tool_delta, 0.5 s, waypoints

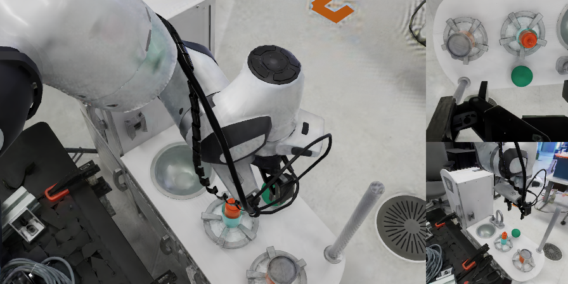R 88 839 422, 2 100 3, -53 -1 85, 87. Camera 1124, 0 86 51, 100 0 0

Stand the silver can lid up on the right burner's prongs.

R518498493501504499501
